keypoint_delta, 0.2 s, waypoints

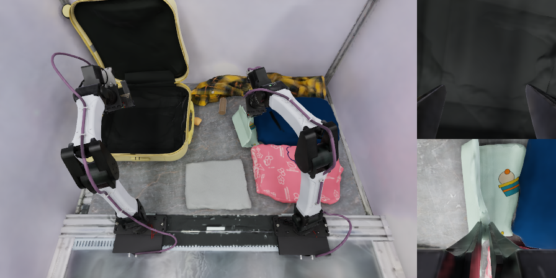R 150 799 590, -17 87 46, 98 10 16, 9. L -385 729 590, -2 78 62, 97 -13 19, 87. Camera 937, -3 86 51, 100 4 0

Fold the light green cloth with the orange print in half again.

R500502501508501501490499499 L500500500
